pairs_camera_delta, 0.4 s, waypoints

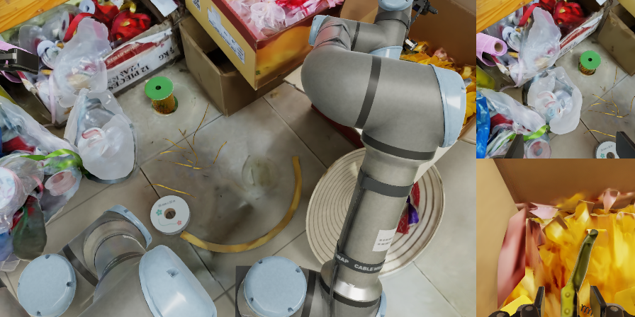R 473 -341 1204, 35 12 93, 67 66 -34, 48. L -432 -171 766, 3 -1 100, 100 0 -3, 88. Camera 1198, -2 -44 -90

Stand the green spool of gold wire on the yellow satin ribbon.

R: position x=+5 y=-8 z=-136 rotation rx=-1.2 ry=-3.0 rz=+0.4 grip=-1 | L: position x=+50 y=-21 z=+126 rotation rx=+0.8 ry=-6.4 rz=-9.4
